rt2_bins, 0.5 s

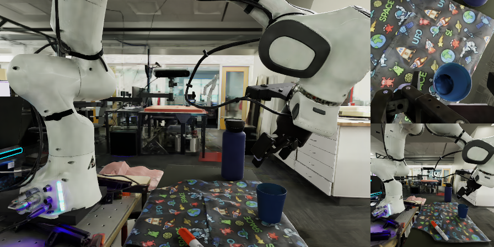R 520 -8 164, -22 54 -81, 86 50 10, 88. Camera 343 -540 318, -7 99 -12, 100 7 2

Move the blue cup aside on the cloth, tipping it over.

0 129 109 98 160 157 92 0
